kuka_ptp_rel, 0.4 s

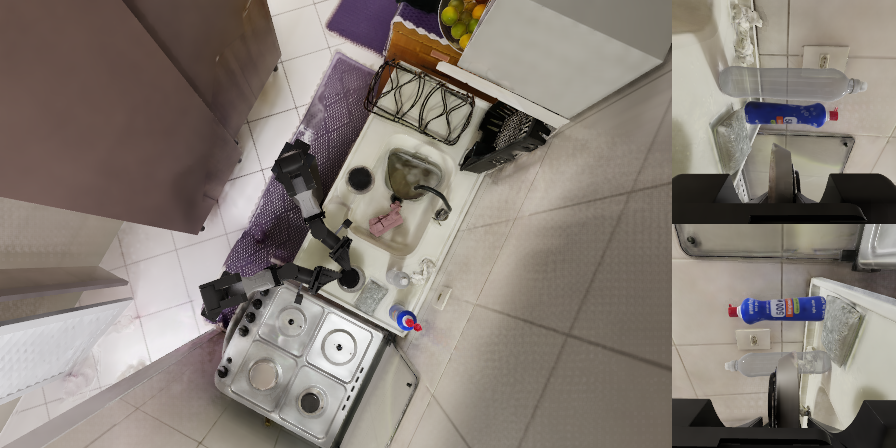R joints 47 109 39 65 38 94, 378 -7 204, 98 16 -8, -8 0 -100, 46. L joints -40 111 39 67 -29 -94, 400 23 200, 98 -21 -8, 8 1 100, 24. Camera 345 42 1466, -5 9 -99, 89 46 0

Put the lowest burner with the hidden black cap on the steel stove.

R: PTP_REL {A1 0.17, A2 0.26, A3 0.21, A4 0.09, A5 0.54, A6 -0.07}
R: GRIP(3.6)
L: GRIP(13.4)
